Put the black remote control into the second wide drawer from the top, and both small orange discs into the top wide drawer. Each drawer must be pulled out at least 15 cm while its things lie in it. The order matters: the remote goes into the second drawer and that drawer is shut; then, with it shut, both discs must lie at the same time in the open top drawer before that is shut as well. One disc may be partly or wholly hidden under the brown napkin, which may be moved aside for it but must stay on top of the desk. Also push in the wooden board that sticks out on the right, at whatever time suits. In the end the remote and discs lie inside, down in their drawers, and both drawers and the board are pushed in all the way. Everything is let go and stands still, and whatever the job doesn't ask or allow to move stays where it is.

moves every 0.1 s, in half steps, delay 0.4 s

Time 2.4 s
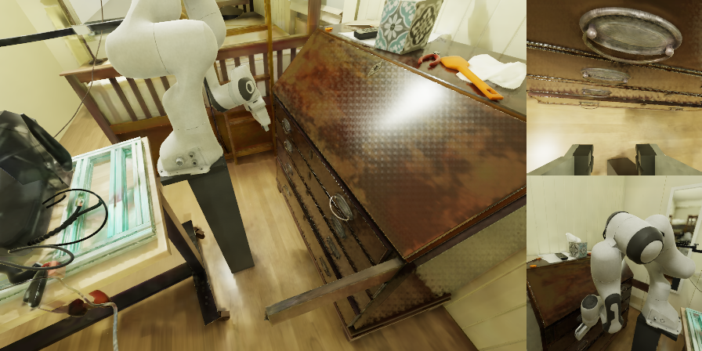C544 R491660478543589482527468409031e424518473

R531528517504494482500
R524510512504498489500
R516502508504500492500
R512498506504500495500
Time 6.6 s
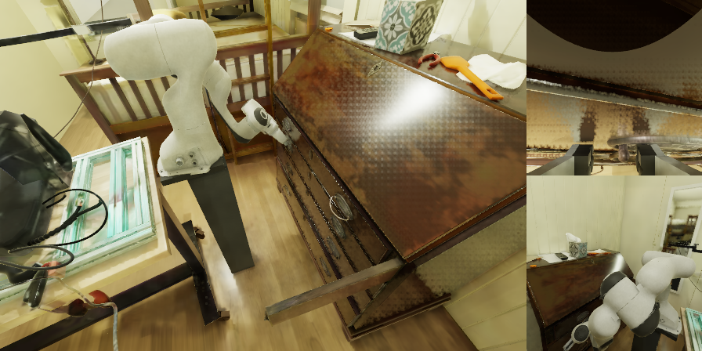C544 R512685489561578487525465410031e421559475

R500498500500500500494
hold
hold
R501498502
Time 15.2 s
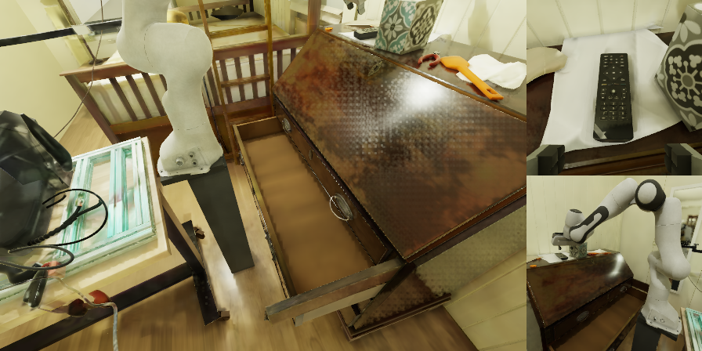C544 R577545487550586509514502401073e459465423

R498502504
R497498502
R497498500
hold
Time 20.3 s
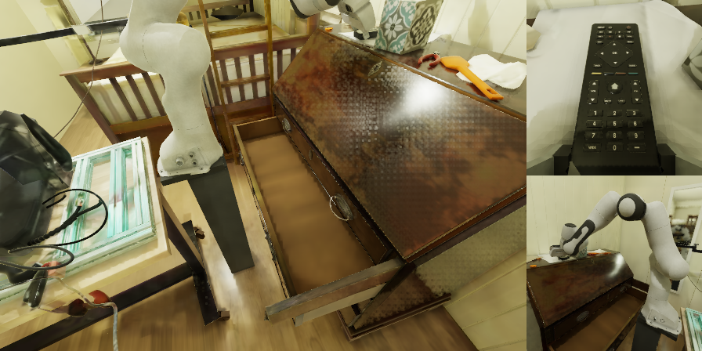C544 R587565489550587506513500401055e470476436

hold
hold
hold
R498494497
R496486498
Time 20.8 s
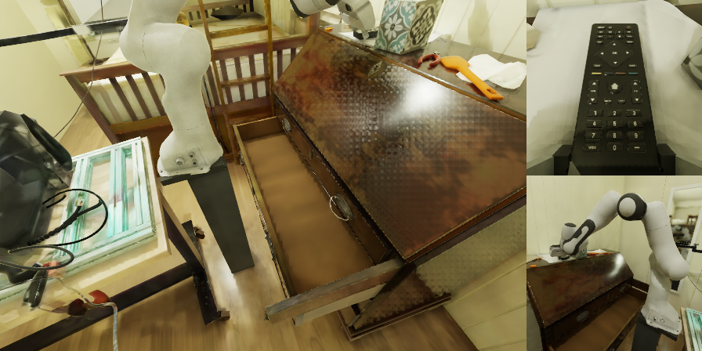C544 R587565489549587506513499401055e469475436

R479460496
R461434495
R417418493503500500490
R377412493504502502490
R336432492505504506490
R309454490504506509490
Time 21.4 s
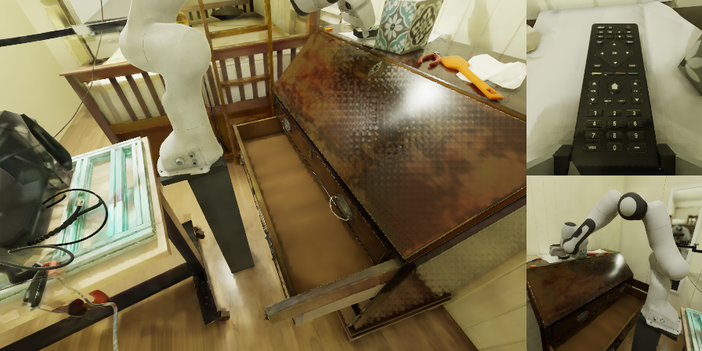C544 R586562489549587505513499401055e466473434

R296486487504506512490
R297508484505506514490
R303530482504508515490
R309544480504508515490
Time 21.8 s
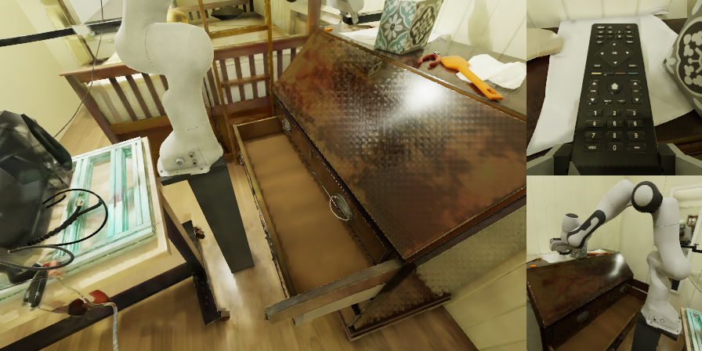C544 R568551490548587504513498401055e457465423

R319558480504508515490
R325568482502508513490
R335580482502508513490
R343588481502508513490
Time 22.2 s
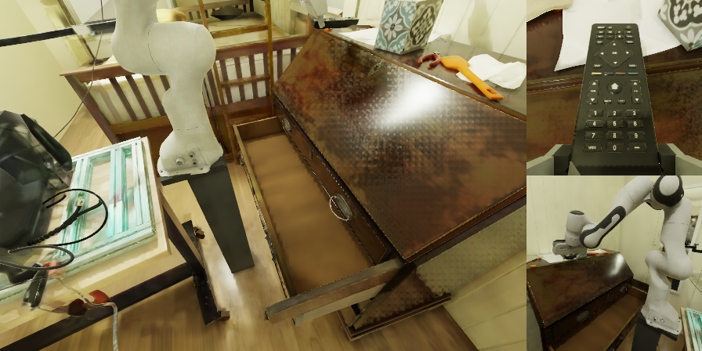C544 R535557488540592502511498401055e449459407

R352596484502508513490
R360604488504508512490
R367612490506508511490
R374622493504510512490
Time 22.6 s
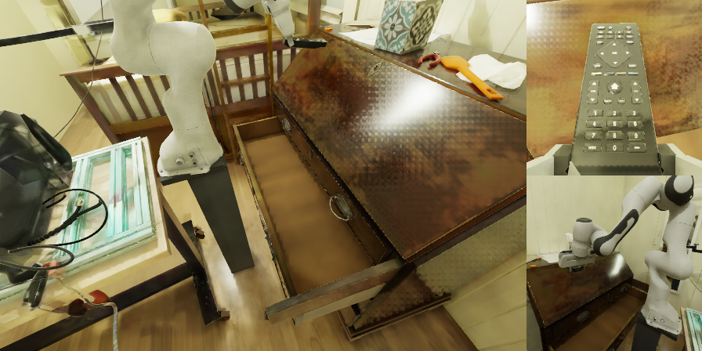C544 R510570484531595499509497400055e446458400

R384634496503510510490
R389644499501510512490
R397656503501508512490
R402666504500508513490
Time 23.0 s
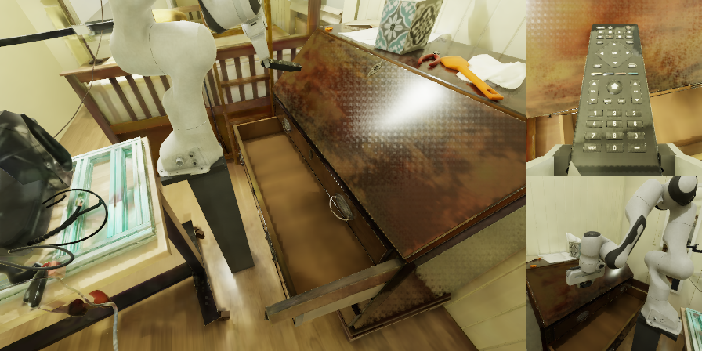C544 R488587481523597499506497400055e445458405

R414676505500508513490
R419686506500510513490e487618731
R437698510500510510490
R452710516500508507490
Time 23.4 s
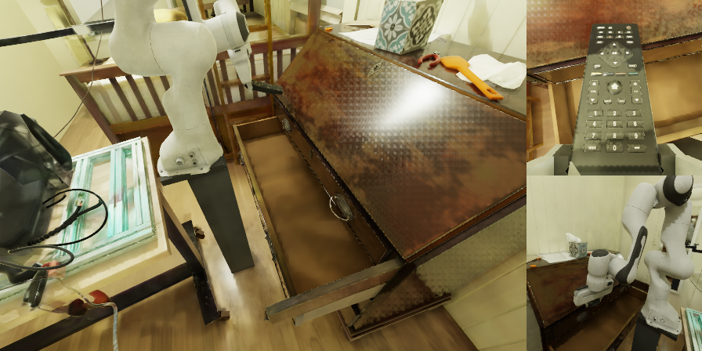C544 R473604478516599498505497400055e444462420

R496712531503506498490
R533712540504504492490
R568698546506504485490
R591684547508502481490
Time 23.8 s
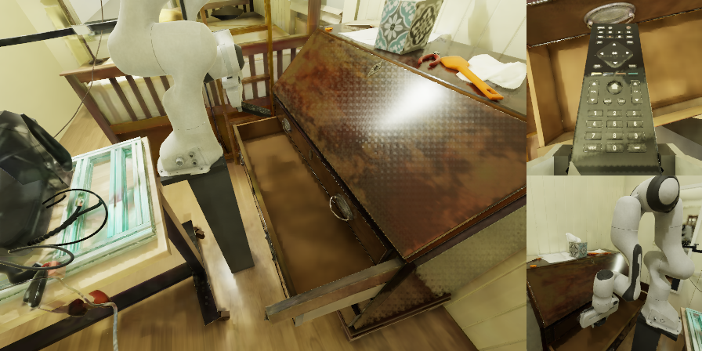C544 R461627476510599497503497400055e442476446

R591670544508502484490e507698585
R583662540506502485490e517684562
R573656537506500488490
R567654535507500492490
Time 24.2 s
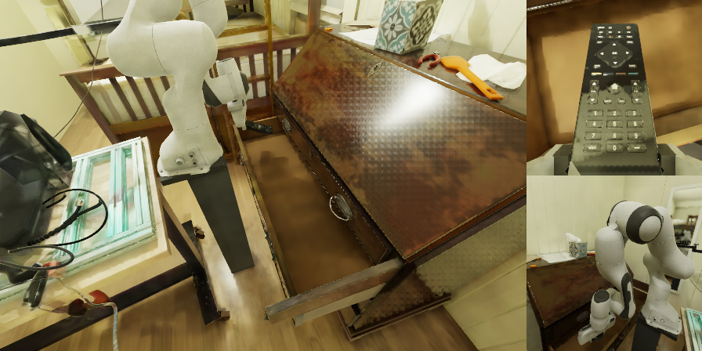C544 R468651479515599497502496400055e438500468

R559646531508500494490
R555640526509500496490
R543620523508500497490
R533604520509500498490
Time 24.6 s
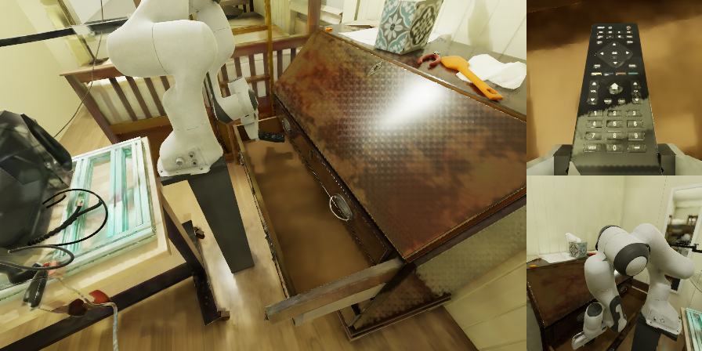C544 R481671484524597496501496400055e439524477

R521580517507500500490
R512560513508500501490
R504544509507502502490
R501534504507502502490
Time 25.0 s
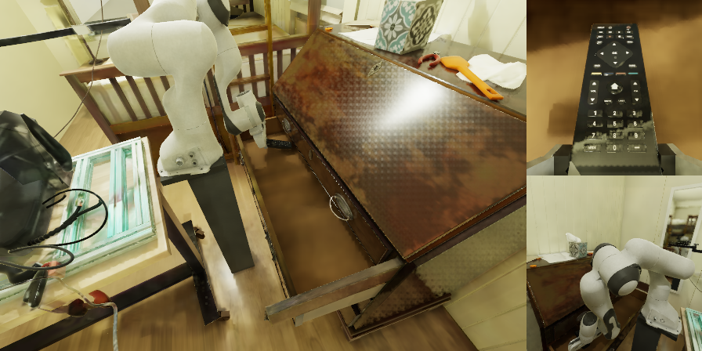C544 R488683486528596497501496400055e441536479

R498530504505502504490
R498530501505502504490
R497530500505502504490
R497530500505502504490
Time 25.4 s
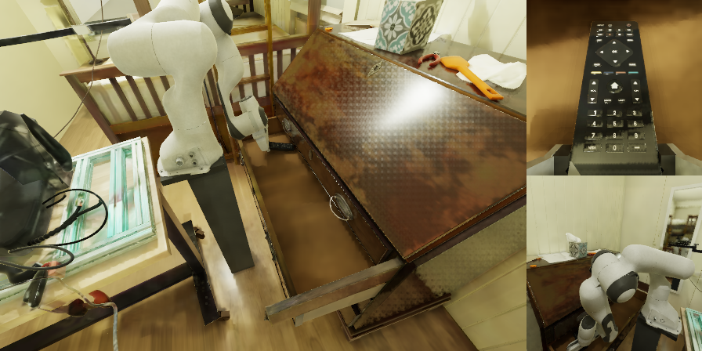C544 R490687487529596498502497400055e442542479

R496528498505502504490
R493524498
R493518498
R496514498
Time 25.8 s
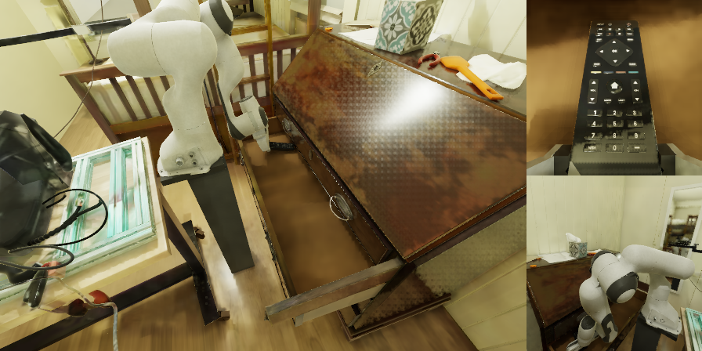C544 R490688487529596498502498400055e443543478

R496510498
R499508498
R499506498
R499506498
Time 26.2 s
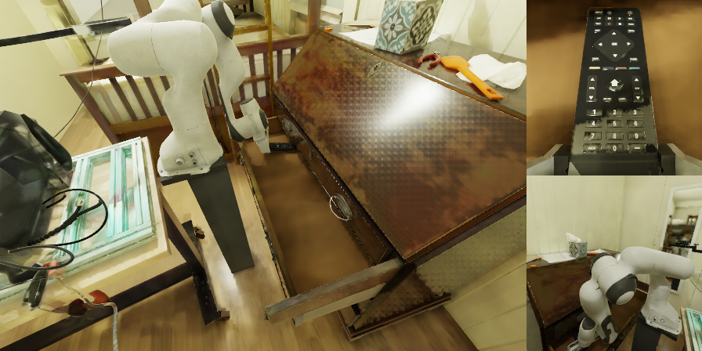C544 R490690487528596500501500400055e443545478

R499504498
R499504498
R499504498
R499504498
R499504498
R498504497
R498504497
R498504497
R499504498498500501516
R499504498498500501516
R499502498500500500516
hold
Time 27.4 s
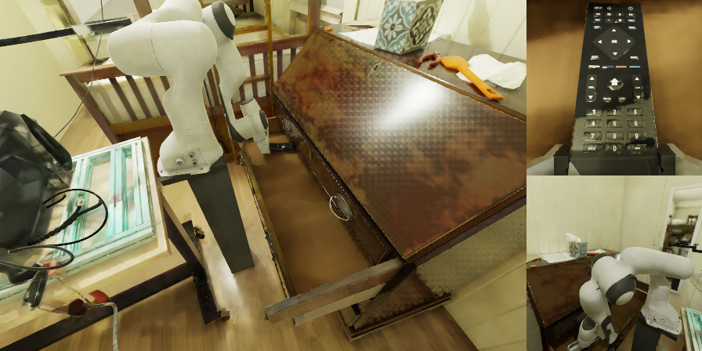C544 R490690487527596500501500400055e444546478

R500490503
R499488506
R499488506
R500488503
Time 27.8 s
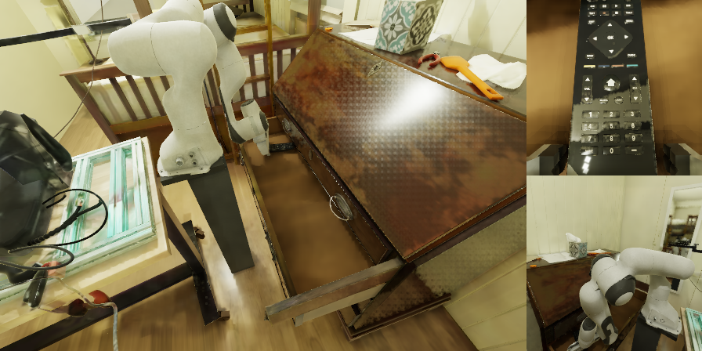C544 R490692486527596500501499400069e445546478

R497476502
R494464502
R486428498
R480396493
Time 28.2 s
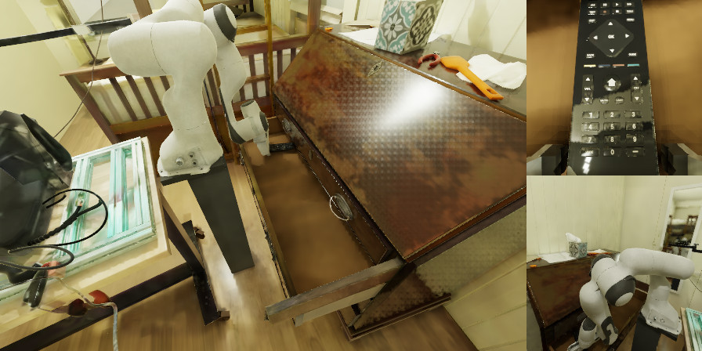C544 R490692487527596500501500400069e444546478

R459370486492494496500
R438354482487488490500
R398358472481482485483
R365368462475478481483
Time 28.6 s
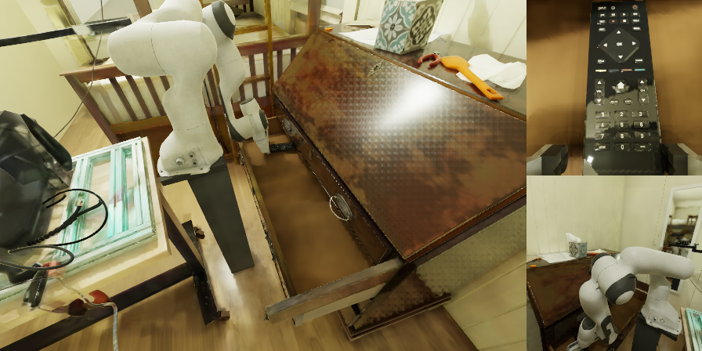C544 R489685489528596502501501400069e440539478

R338392452473474478473
R328408445473474475489
R327440441473474471465
R332464442472476466485
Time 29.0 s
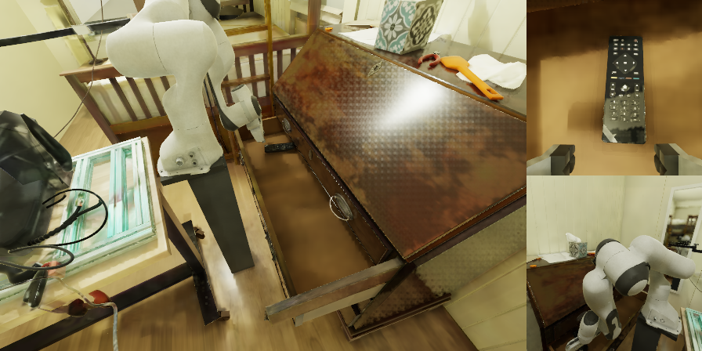C544 R476668489534594500512495401042e422525475

R378516455474482462484
R420556471477488460500
R473574488483496468500e410602448
R512584503491500474500e446616476
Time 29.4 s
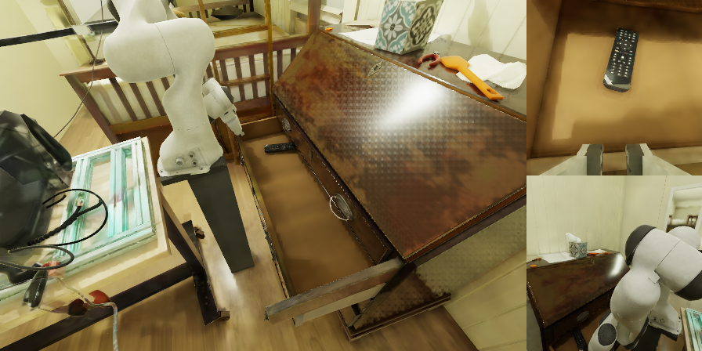C544 R448661483546588493527479406000e393518463

R528568507494500482500
R529548505494500489500
R521528504495500494500
R510514503
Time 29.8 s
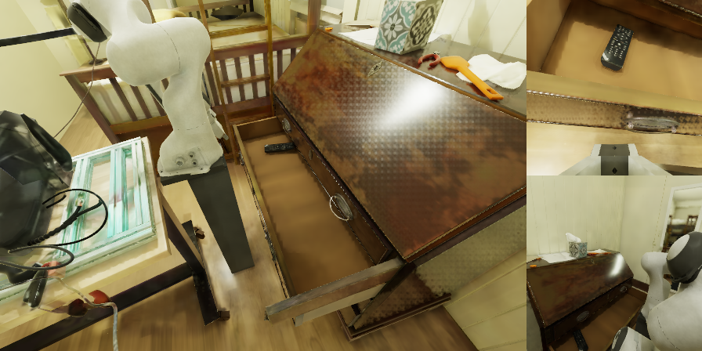C544 R439666480557581489527469409000e378522454

R505508504
R506506501
R506506501
R506506501
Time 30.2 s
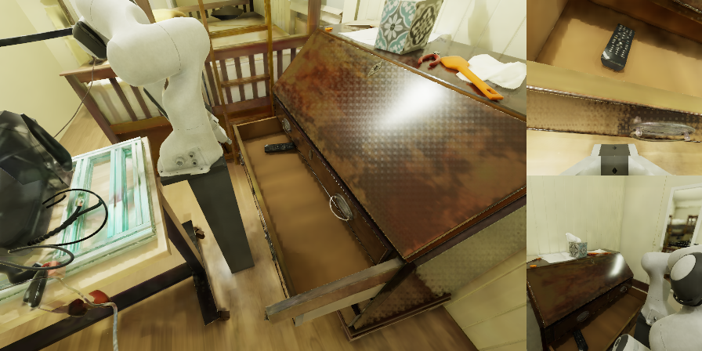C544 R442671480560579489526467409000e375530453

R506504501
R503502500
hold
hold
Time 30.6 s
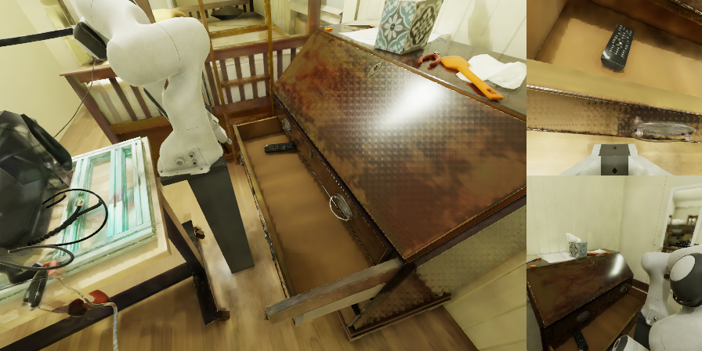C544 R442672481561578487526465410000e375531453

hold
hold
R504502499
R508506501
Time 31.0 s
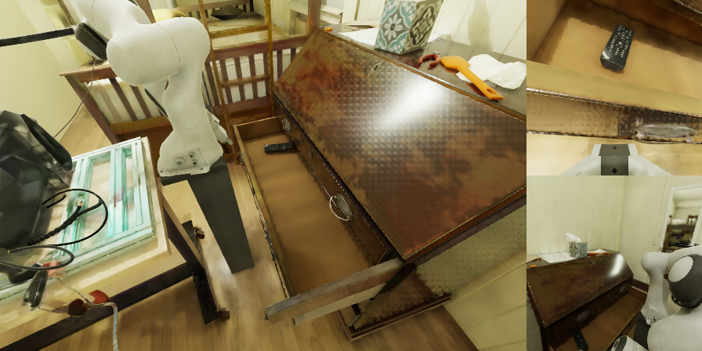C544 R443672481561578487525465410000e376532454

R518510504
R527516509
R531514511
R532510513
R532506513503498500500e507520510
R530504513e505518506
R535502516504496499500
R541504517505496496500
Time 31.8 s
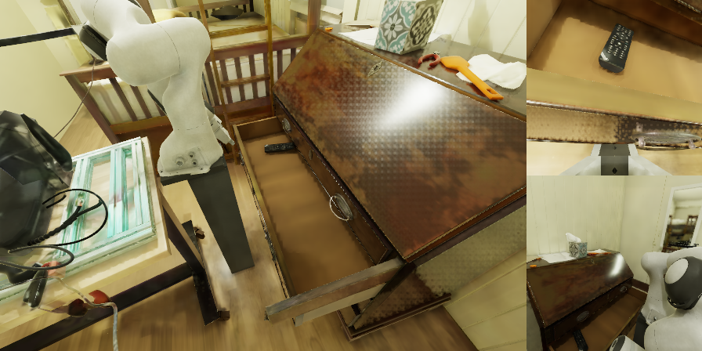C544 R446674481561578485524464410000e377534455

R569504525505494494500
R597504532507494492500
R630504542507492490500
R652504548508492487500
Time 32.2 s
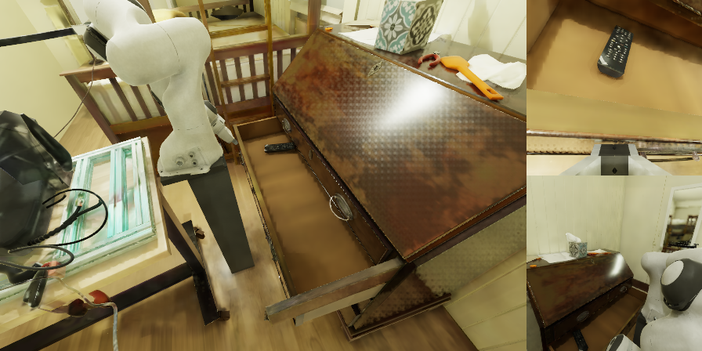C544 R449674482562577485524464410000e379536457

R667504551509492486500
R671504553508490484500
R667504551508490484500
R663502549505488484500
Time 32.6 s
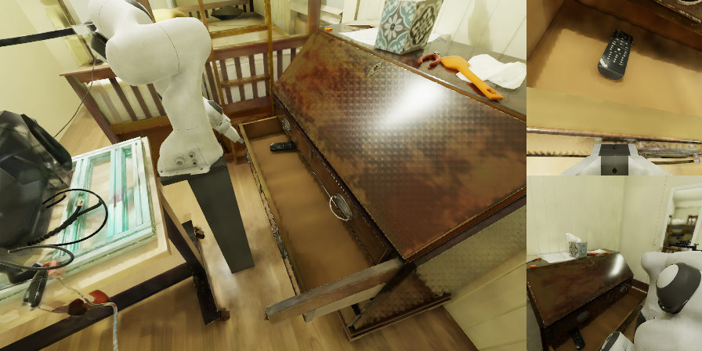C544 R464674486565575487523464410000e383542460

R648502546505488486500
R637502541504490489500
R615502536502492493500
R596502530502492496500
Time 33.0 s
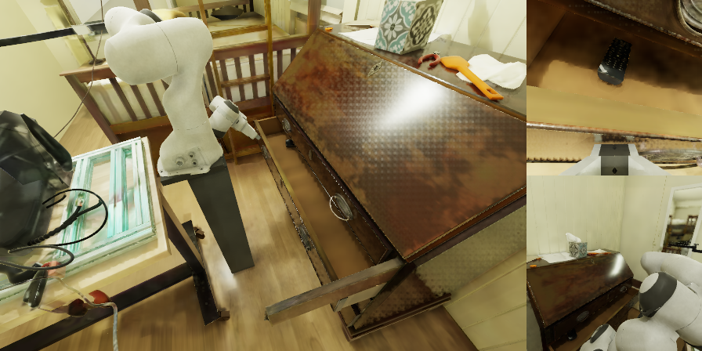C544 R486674492570570491523465409000e392550466

R571502524500492497500
R555502519502494499500
R541502514500494500500
R532502513500494500500
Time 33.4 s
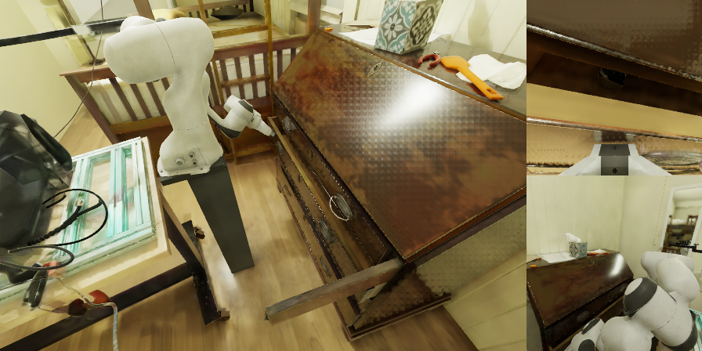C544 R501674497573568492523465409000e400556469

R528502511500494500500
R526502511502494499500
R524502509502494499500
R524502509502494499500e523504507
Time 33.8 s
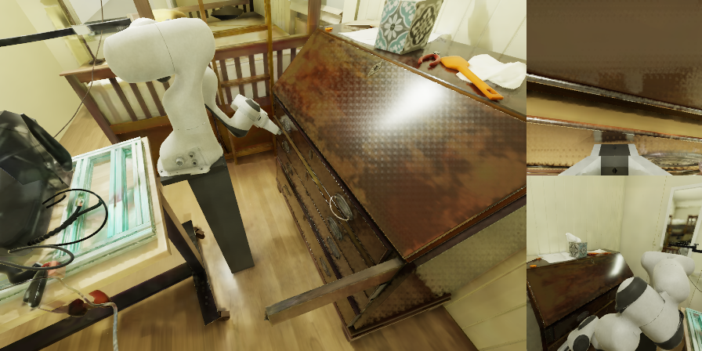C544 R507674498573568492523465409000e405558471

R524502509500494500500e526504508
R526502511
R526502511
R523502510
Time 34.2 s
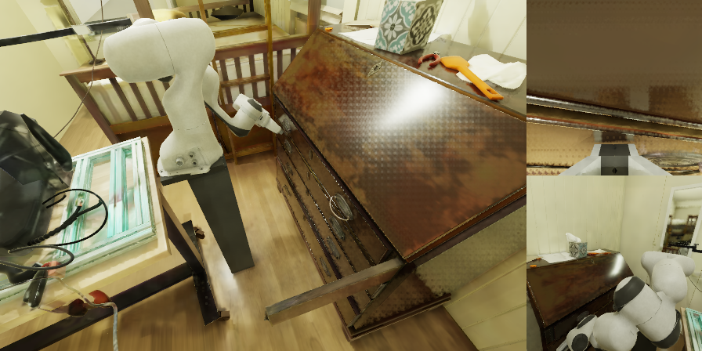C544 R509674499574567492524464410000e407558472

R526502511
R528502511
R528502511
R530502513
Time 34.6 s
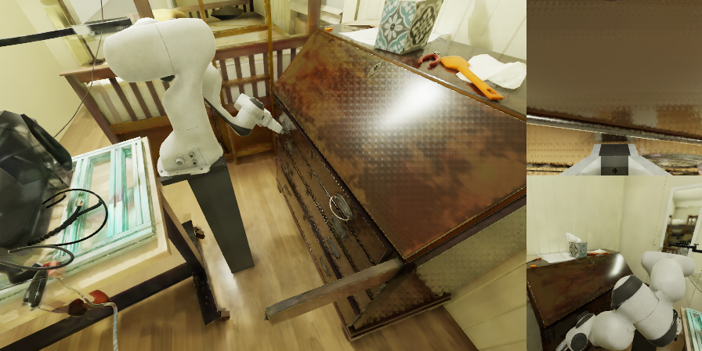C544 R510674499573567492524464410000e408558472

R531502511
R530502513
R522502509
R513502508
R506502505
R497502502
R497502502
R497502502
R497502502
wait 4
R504498499
R504496499
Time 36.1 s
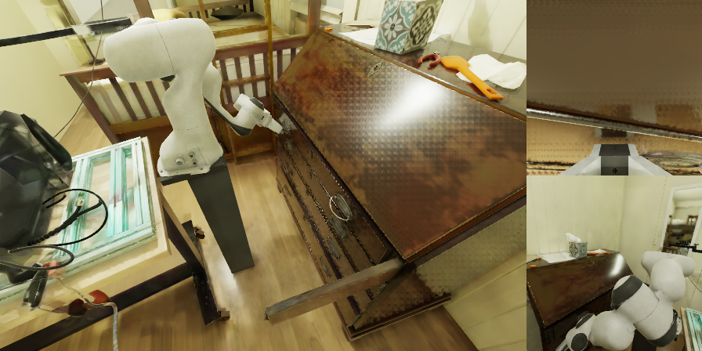C544 R510675500573568493525464410000e408558472

hold
hold
hold
hold
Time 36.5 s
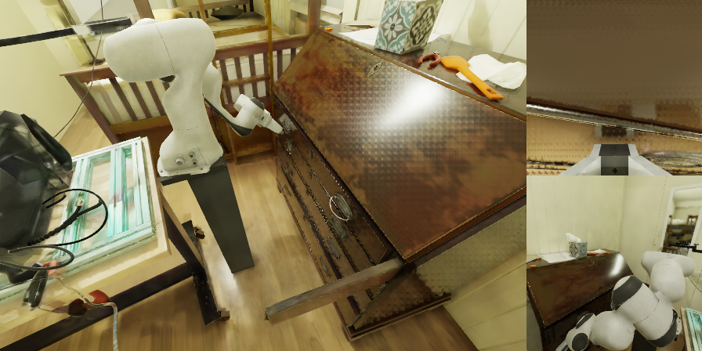C544 R510675500573568494525465410000e408558472

R482498493
R467496490
R429478473501500502514
R396462459500502503507
R402414441498504507515
R422368431496508511506
R453340425495510516522
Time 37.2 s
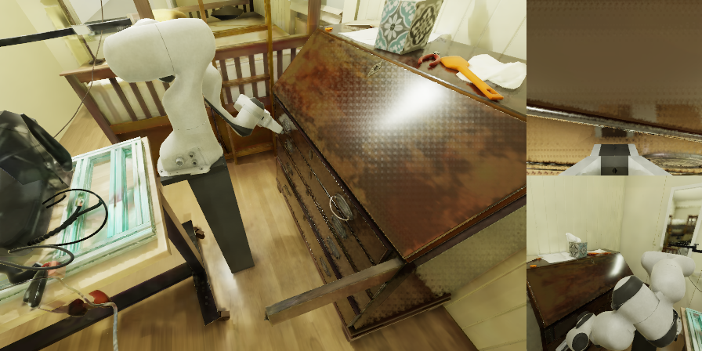C544 R507674499574568495526466410006e404556471

R475328424495510519510
R483356435492508519511
R483388445493508518500
R478434461494504515500
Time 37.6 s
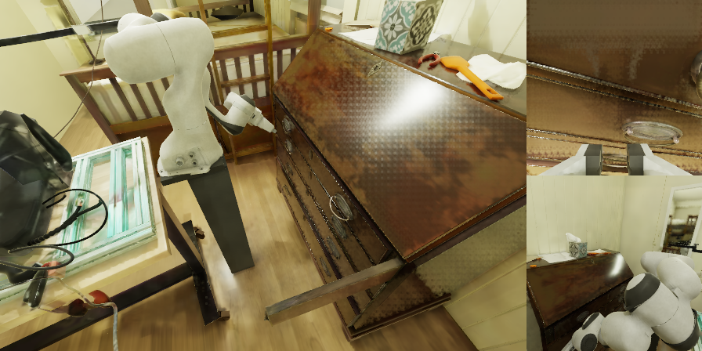C544 R498663493573568495526466409021e397547469

R479466476494502512500
R483486485494500509500
R490494490495498506500
R492496493495498506500
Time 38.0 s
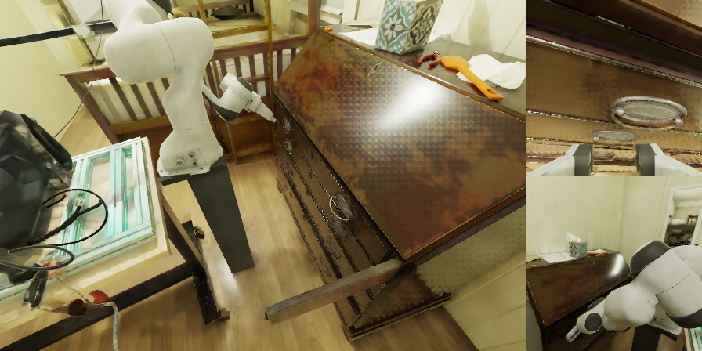C544 R499645486569572492524467409031e397529469

R494498495495498506500
R492498496496500505500
R493498498
R493500498
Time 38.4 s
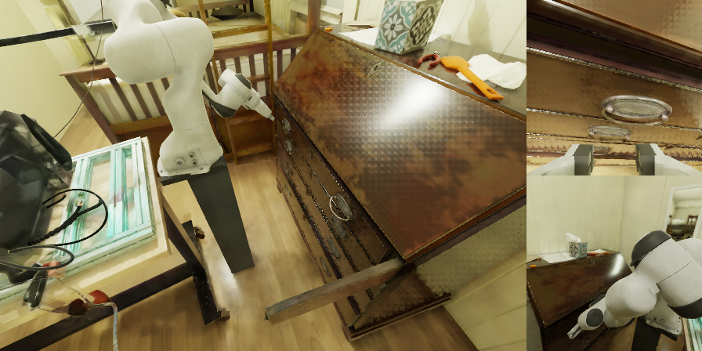C544 R497643485568573491524466409031e398524469

R496500498
hold
hold
hold
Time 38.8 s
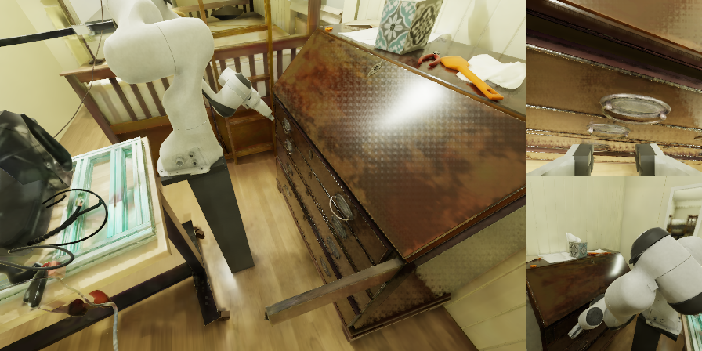C544 R497643485566574491526466410031e399522469

hold
hold
hold
hold
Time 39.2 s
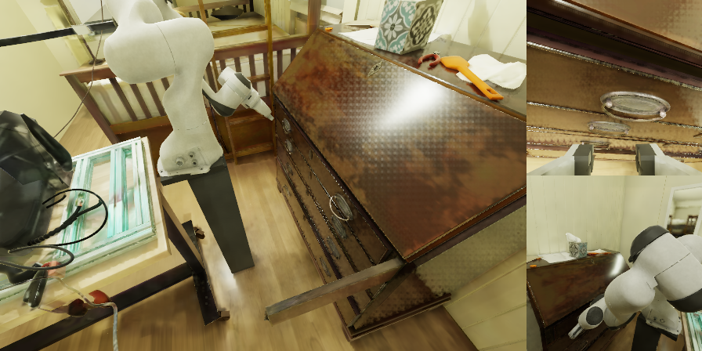C544 R496643485566575490526466410031e399521469

hold
hold
R512512506
R522522509
R542546516
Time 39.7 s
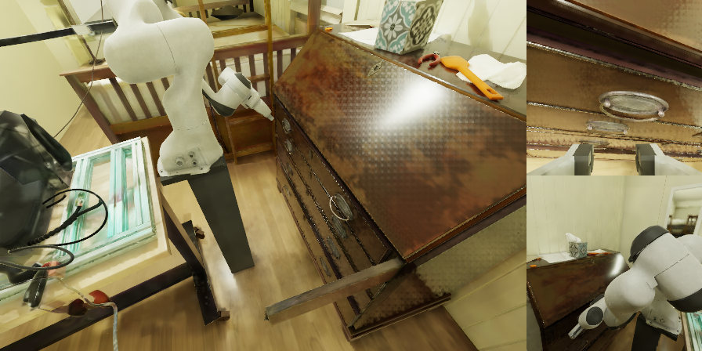C544 R496643484566574490525465410031e400522469

R563566520
R575566523
R581556524
R566540520
R546528518502494499500
R524520515502492499500
